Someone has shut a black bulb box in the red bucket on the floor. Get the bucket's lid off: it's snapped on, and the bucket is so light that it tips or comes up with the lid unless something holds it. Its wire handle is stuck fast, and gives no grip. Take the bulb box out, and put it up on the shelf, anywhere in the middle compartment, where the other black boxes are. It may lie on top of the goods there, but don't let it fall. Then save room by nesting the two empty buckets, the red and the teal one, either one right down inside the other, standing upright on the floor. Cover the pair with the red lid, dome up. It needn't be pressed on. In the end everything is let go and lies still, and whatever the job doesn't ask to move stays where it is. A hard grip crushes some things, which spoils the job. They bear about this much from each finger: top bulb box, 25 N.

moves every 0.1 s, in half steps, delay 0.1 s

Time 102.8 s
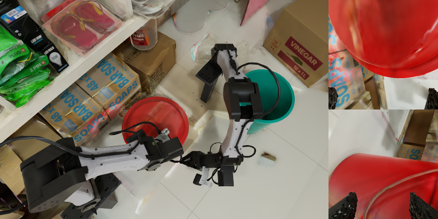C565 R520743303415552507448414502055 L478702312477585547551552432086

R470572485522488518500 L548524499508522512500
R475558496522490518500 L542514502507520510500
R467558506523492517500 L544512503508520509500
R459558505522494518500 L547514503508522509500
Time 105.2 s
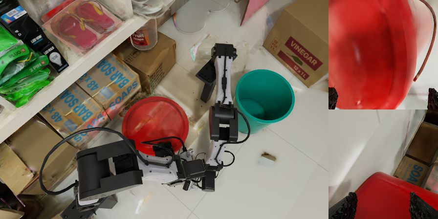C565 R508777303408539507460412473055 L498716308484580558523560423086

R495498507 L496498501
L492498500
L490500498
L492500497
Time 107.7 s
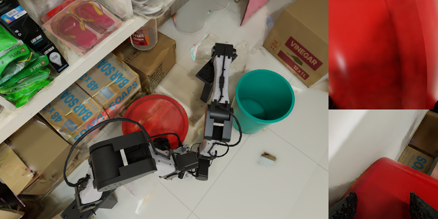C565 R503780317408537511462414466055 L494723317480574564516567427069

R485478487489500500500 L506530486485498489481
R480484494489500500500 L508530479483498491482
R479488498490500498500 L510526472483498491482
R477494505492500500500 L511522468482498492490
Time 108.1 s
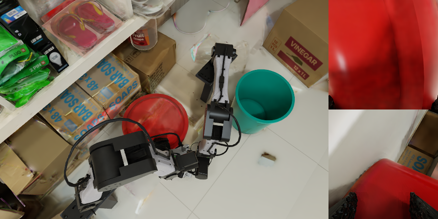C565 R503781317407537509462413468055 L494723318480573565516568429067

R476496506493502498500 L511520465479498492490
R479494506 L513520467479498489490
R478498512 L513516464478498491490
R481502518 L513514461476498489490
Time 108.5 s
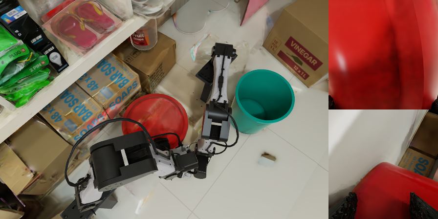C565 R502781317408538507462412471055 L494723318480573565517568429067

R484502521 L513514461475498490490
R483504523 L514510460474498489490
R485508528 L514506460471498489490
R485508528 L514504460469498487490
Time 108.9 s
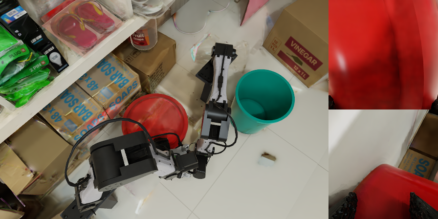C565 R501781316408538506461412472055 L494723318480573565517568429067

R485508528 L514500460467498487490
R489508529 L514500460468498489490
R492508529507502502500 L514502460468500489490
R492508532507502502500 L517504460468500489490
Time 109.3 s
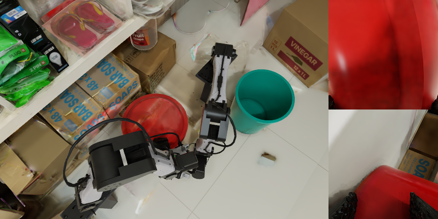C565 R500781316408538506461411474055 L493723318480574565517568429066

R492508532507502502500 L517504460469500487490
R493508531508502500500 L516504461469500487490
R495508529508502500500 L516504461469500487490
R495508527510504502500 L516506461471500489490
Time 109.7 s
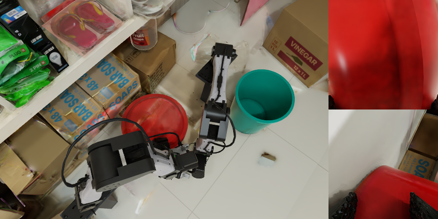C565 R500781316408538505462411476055 L493723317480574564518567428066

R497508527511502500500 L516512461472500490490
R497508530511502500500 L516516464473502492490
R497504527510504502500 L517520465475502490490
R499502520507504502500 L513526467478502493490
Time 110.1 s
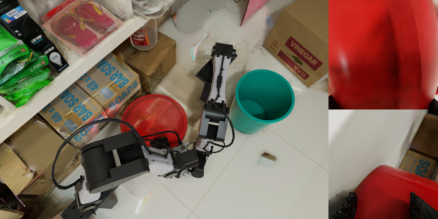C565 R499782316408538505462411475055 L494720317481576562520565427065

R498502521507504502500 L513528467476504495490
R499502523507504502500 L513528467476504495490
R507496505507504502500 L513530467479504495490
R513488485507504502500 L513534467482504495490
R522482474507504502500 L513538467483504496490
R529474460507502502500 L513542467486504497490
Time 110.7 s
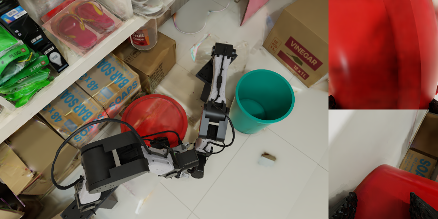C565 R499782316408539506461412474055 L494720317481576562521565427065

R535466449 L513544467487504498490
R538460441 L511544468487504498490
R540464434494496503500 L511542471486504497504
R541464427490496501500 L511540474486504497500
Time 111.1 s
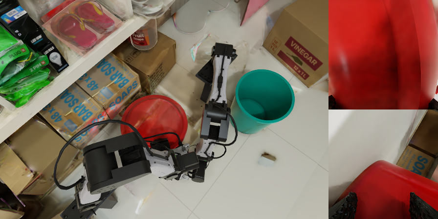C565 R500779315408537513461414468055 L494720316481575563520566427064

R537470431486494499500 L509534478490504498508
R532478443486494499500 L508526482496504501500
R530484456487494498500 L505518487500502500514
R526484454486494499500 L502510493504502502505
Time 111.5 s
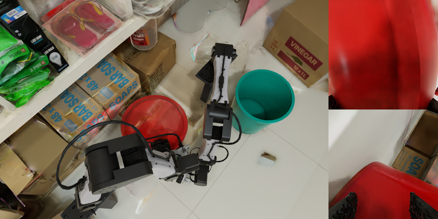C565 R502777312408537513461414468055 L494721315481575564519567428065

R526484452486494499500 L497484508531500507512
R526484452483494499500 L494466520548496510508
R523484454486494499500 L492466521548496510506
R516488467487496498500 L489462529559494514508
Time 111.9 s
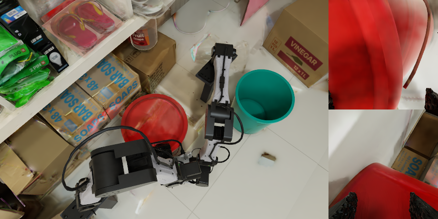C565 R504777310408537511462413468055 L496724309483577562516564425081

R505490476490500498500 L490460534565494514508
R498490483493502498500 L493460534562496514505
R496490484493502498500 L492460532563498513500
R498494491 L491456535567498511500
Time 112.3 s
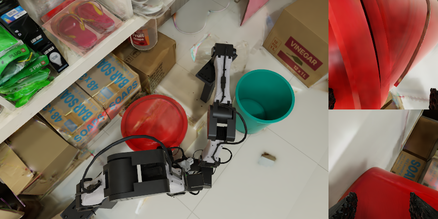C565 R505776307407537509463412471055 L496725307478568570514574434089

R497496497 L494460532572500513500
R497496497 L496462531573504514500
R499496496 L496454534563506510500
R499494496 L497448535552508506500
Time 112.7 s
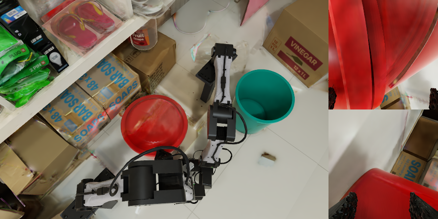C565 R505776307407537509462412472055 L496728306472553580512585448089

R499494496 L501444537542510505500
R499494496 L508450536537512504500
R499494496 L510454532534514507500
L510458532531514507500
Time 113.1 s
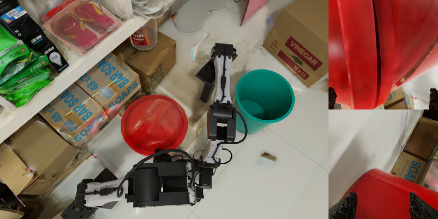C565 R505776306408537509462412472055 L495726307470547583513588455089

L510460529529514505500
R501502504 L510466526527512505500
R501502504 L512470522522512504500
R501502504 L512476519518510502500
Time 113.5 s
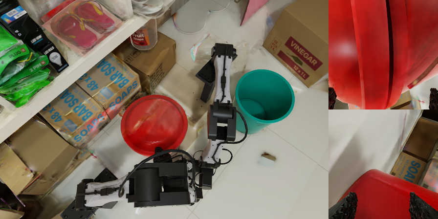C565 R505775305408537508462412473055 L494724308471541586510591460089

R501502504 L512478513514510501500
R500502503 L509484510511506500500
R500502503 L507488507507504499500
L504494504
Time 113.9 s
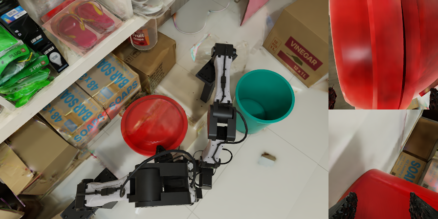C565 R505775306408537509462412473055 L496721310474535590508593465089

hold
hold
hold
hold
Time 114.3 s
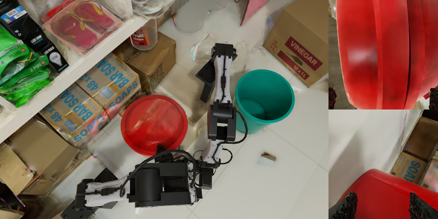C565 R505775306408537509462412472055 L496721310475534591507594467089

L497504511
L492508521
L490506531
L493502534
L506484524
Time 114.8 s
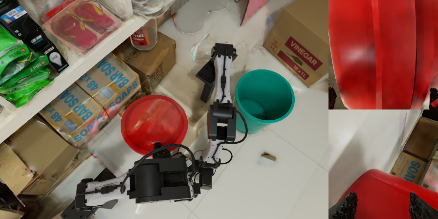C565 R505775306408537509462412472055 L494722312472534590507594467089

L516468515500504492500
L519454509502504490500
L518448508503504492500
L514448509503504494500
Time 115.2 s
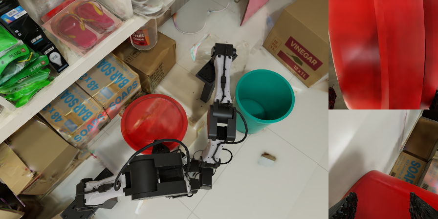C565 R505775306408537509462412472055 L493720315472535589506593465089

L510450507
L502462509511502500500
L498474510518502505500
L495486518520500506495
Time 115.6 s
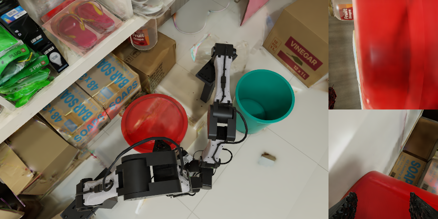C565 R505775306408537509462412472055 L494715316474534590507594467089

L495496529522500507495
L493498525518500505500
L495500527513502502495
L502502523511504498495
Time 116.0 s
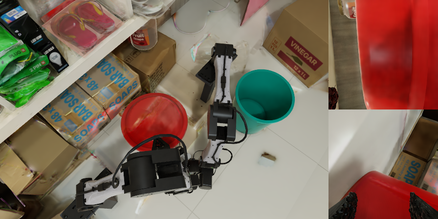C565 R505775306408537509462412472055 L492715319472526592504597474084

L502504523509504498500
L505504520507502499500
L506504519506502497495
L505506517507504499495
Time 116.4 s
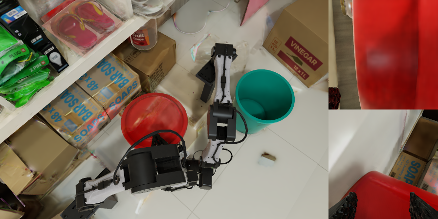C565 R505775306408537509462412472055 L491716322472523593503597477080

L502508517507504499493
L502508517507502499500
L507506513506502497490
L508504509506502497490
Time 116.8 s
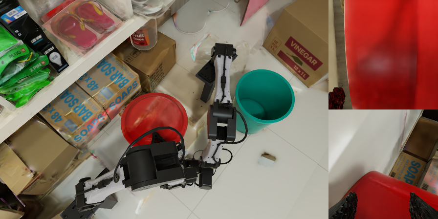C565 R505775306408537509462412472055 L491717324472522594503598478070

L504502504504502499490
L501502501504502499490
L500502503504502499490
L500502503504502499490
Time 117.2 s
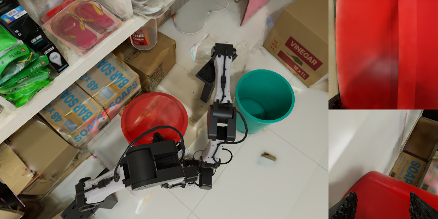C565 R505775306408537509462412472055 L492717325473521594503598479055

L501502501503500500490
L501500501501500499490
L503500500501500499490
L504498502500500497490
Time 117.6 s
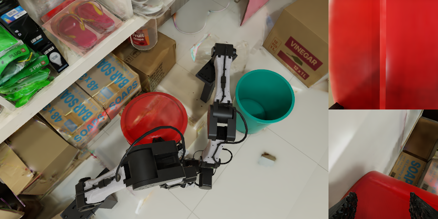C565 R505775306408537509462412472055 L491718325473520594502598480043

L503502500497500497490
L503504500497500497495
L501502499497500497495
L501502499497500497495
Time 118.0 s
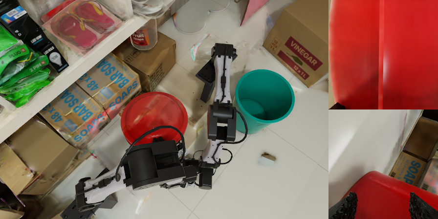C565 R505775306408537509462412472055 L492717325473518595502598482042

L501502499497500497505
hold
hold
hold
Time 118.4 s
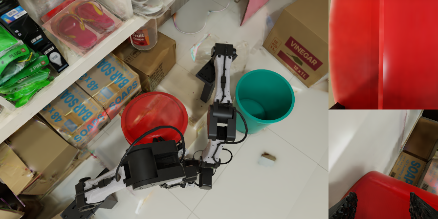C565 R505775306408537509462412472055 L492717325474518595503598482042

hold
hold
hold
L502472496
L502442493497502500500
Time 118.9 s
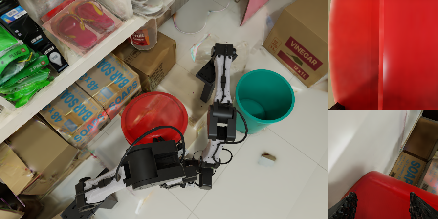C565 R505775306408537509462412472055 L492717325474518595503598482042

L502414493499504501500
L499420496503504503500
L495412491511510509500
L491406484514514515500
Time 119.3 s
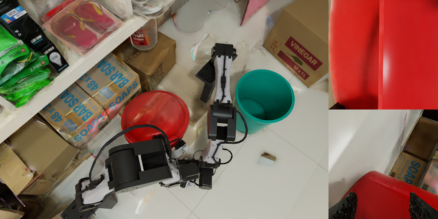C565 R505775306408537509462412472055 L492709325475525594510597477042

L488392478516518515500
L501404486517516509500
L502402485519516509500
L501400483522518509500
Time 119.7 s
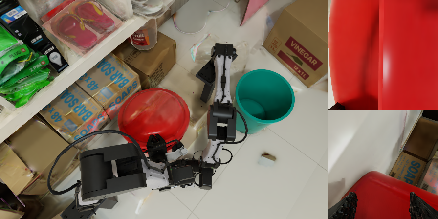C565 R505775306408537509462412472055 L490698321481525595505597475042

L500388476522520507500
L504398483524516502500
L509396483525516501500
L508396479524518502500
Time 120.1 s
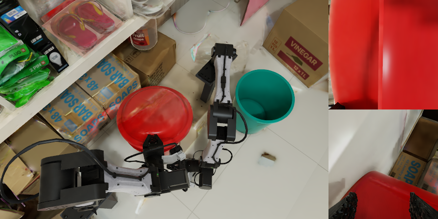C565 R505775306408537509462412472055 L489687318492524597502597476042

L507384475524520502500
L509394481523512498500
L511398479521514497500
L510402475518518499500
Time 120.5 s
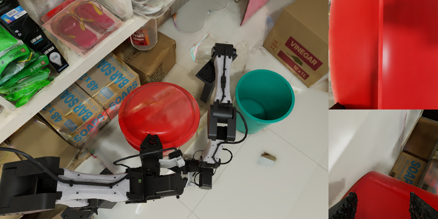C565 R505775306408537509462412472055 L491675314506520598499598480042

L511396471517524495500
L524392467513530491500
L536402462509538492500
L550418457507544493500
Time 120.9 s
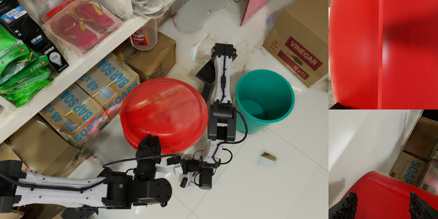C565 R505775306408537509462412472055 L493662309522516596497599485042

L559430454507548493500
L567442452506550492500
L573446449506554489500
L579448444505556485500
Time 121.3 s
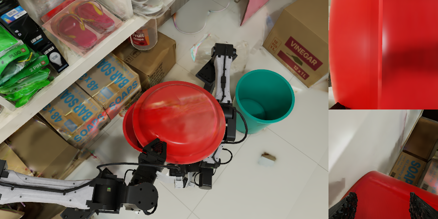C565 R505775306408537509462412472055 L501656303544515588490599488042

L582450438505556482500
L585452433504558480500
L585456430502558479500
L585464427501558480500
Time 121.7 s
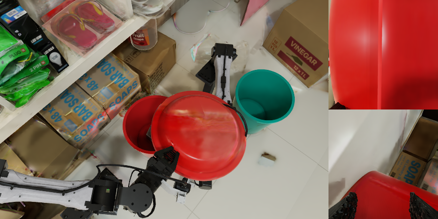C565 R505775306408537509462412472055 L511654295567515573486599492042

L585468424501560480500
L583468421499560479500
L578468420498560477500
L576466420497560476500
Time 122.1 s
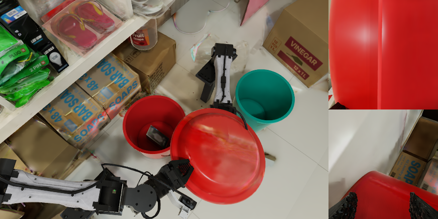C565 R505775306408537509462412472055 L522658285584518551481598496042

L571464421497560476500
L568462424497560473500
L566458421497560473500
R502474487498498489500 L563452423496556472500
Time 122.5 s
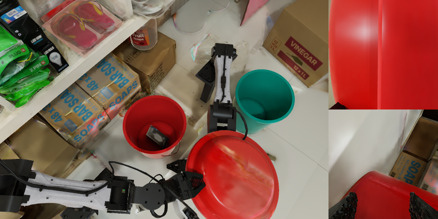C565 R505775306408537509462412472055 L531664275594523525477597499042

R504448475494498476500 L560444426496554469500
R504434463493498471500 L555430439496544466500
R500408438483498464500 L558420442497544464500
R494398437482500460500 L560412442496544463500
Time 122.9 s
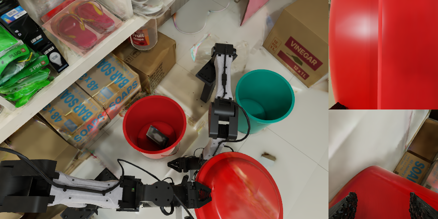C565 R507771306411545508454416471055 L536671265596527500473596502042

R495414462489500461500 L559410449496540463500
R497422473490498460500 L545412464497528464500
R504426483492496456500 L532414479497516464500
R507436490496494460500 L527414491499508466500
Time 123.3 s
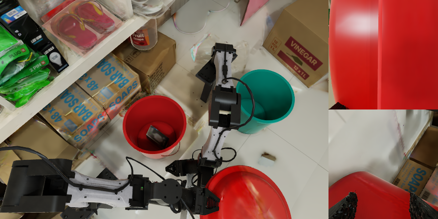C565 R506757300420560505441422479055 L540671259595526483475597503042

R506424483489494458500 L527418497499504466500
R506414480485494457500 L527422500498502469500
R508424485489492461500 L527424503500500470500
R506418486486492461500 L524428502500500473500
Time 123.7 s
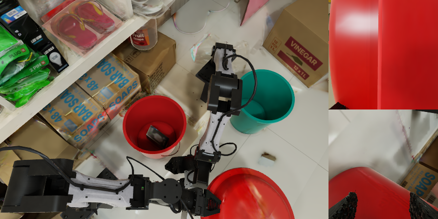C565 R506747299432573502428433482055 L541669258596522481478597503042

R506416492485490457500 L515440502500500476500
R508428500488490460500 L508460500499500482500
R503420506485492460500 L504476502500500489500
R501418510483490458500 L501488501
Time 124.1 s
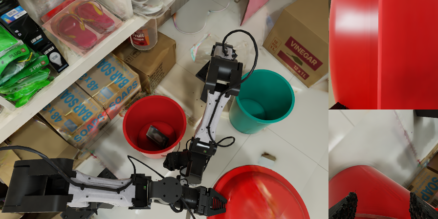C565 R505735299445583496418445486055 L544661258597513480488599503042

R505428514486490461500 L500496500
R499426523483490458507
R497428532482488457507
R501438537485488460505
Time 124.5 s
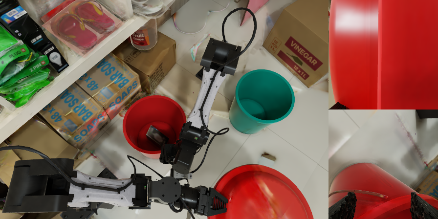C565 R503726302457590491411456489057 L544660258597510480490599503042

R492450545482488460512
R492462551480486461512
R492472556480484461506
R486482559477484464512
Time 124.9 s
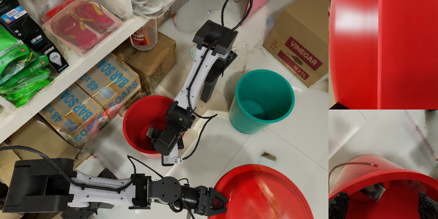C565 R498719314475596487404474491072 L544660258598510480490599503042

R486490553475484466512
R490496548474484469507
R496492525477484478500
R498490513475484482512
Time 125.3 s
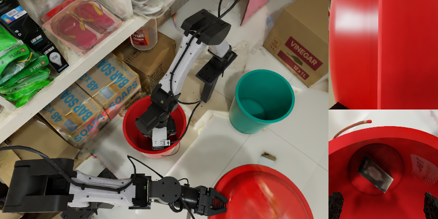C565 R493721327491598483401489493083 L544660258598510480490599503042

R501492507475484485511
R502494509477484486506
R497494508478488488500
R497494503479488492500
